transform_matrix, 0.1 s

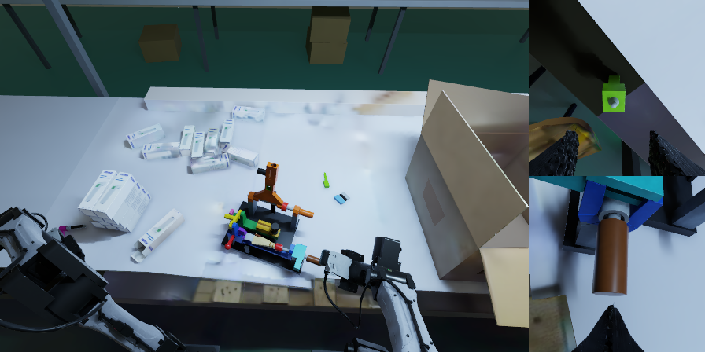R 247 -180 88, 45 55 -70, 89 -27 36, 0. L 207 558 102, 0 1 -100, 76 -65 0, 46. Camera -53 -8 872, 62 3 -78, 4 -100 -1
right matrix: -0.010 0.891 0.454 0.247 0.786 -0.274 0.555 -0.180 0.618 0.363 -0.697 0.088; gripper: 0.000
left matrix: 0.652 0.758 0.003 0.207 0.758 -0.652 0.005 0.558 0.006 -0.001 -1.000 0.102; gripper: 0.046

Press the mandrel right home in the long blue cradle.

right matrix: -0.016 0.882 0.472 0.252 0.793 -0.276 0.543 -0.181 0.609 0.383 -0.695 0.088
left gripper: 0.047
